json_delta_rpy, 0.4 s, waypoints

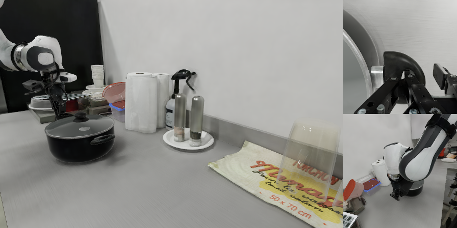R 517 348 93, 0 2 -100, -5 100 2, 30. Camera 281 -612 397, 67 68 -30, 72 -69 2

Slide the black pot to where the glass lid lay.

{"arm": {"position": {"x": -5.4, "y": 66.7, "z": -0.9}, "rotation": {"roll": -1.0, "pitch": 0.5, "yaw": 1.2}}}
